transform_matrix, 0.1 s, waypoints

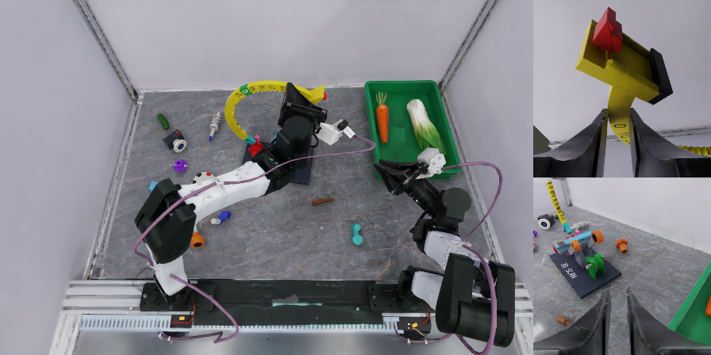R 296 -233 202, 75 64 14, 65 -76 0, 13. L 420 -4 338, 99 -16 1, 4 22 -97, 20. Camera -149 24 948, 48 4 -88, 1 -100 -4
right matrix: -0.109 0.650 0.752 0.296 -0.092 -0.760 0.644 -0.233 0.990 0.001 0.143 0.202; gripper: 0.013
left matrix: -0.156 0.043 0.987 0.420 -0.962 0.221 -0.162 -0.004 -0.225 -0.974 0.007 0.338; gripper: 0.020

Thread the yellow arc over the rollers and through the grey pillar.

right matrix: -0.110 0.647 0.754 0.296 -0.086 -0.762 0.642 -0.233 0.990 0.006 0.139 0.202
left matrix: -0.165 0.033 0.986 0.419 -0.959 0.228 -0.168 -0.003 -0.230 -0.973 -0.006 0.339; gripper: 0.005
